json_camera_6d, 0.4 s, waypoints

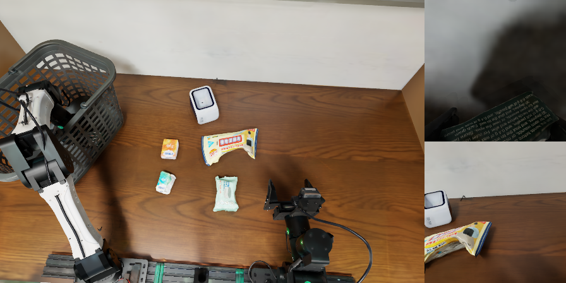R 208 116 692, -4 -84 54, 100 1 10, 98. L -434 -9 897, 26 48 84, 5 -87 48, 57. Camera 847, 1 -48 -88
{"right": {"position": [0.208, 0.116, 0.692], "rotation": [0.087, -0.541, -0.836, 0.995, 0.011, 0.096], "gripper": 0.098}, "left": {"position": [-0.434, -0.009, 0.897], "rotation": [-0.963, 0.087, 0.254, 0.048, -0.874, 0.483], "gripper": 0.057}}

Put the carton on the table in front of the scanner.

{"right": {"position": [0.209, 0.116, 0.692], "rotation": [0.087, -0.541, -0.837, 0.995, 0.011, 0.096], "gripper": 0.098}, "left": {"position": [-0.459, -0.075, 0.809], "rotation": [-0.970, -0.189, 0.152, 0.224, -0.938, 0.266], "gripper": 0.046}}
